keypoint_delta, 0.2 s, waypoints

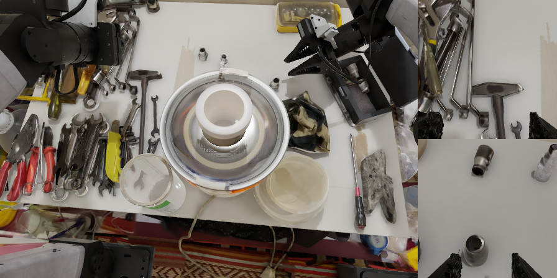R 166 526 357, -81 56 -14, -18 -2 98, 33. L -213 414 340, 6 78 62, 100 0 -9, 56. Camera 600, -4 94 33, 100 4 0

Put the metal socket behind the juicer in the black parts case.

R493497498498493493496496502 L500500500504500500496500500
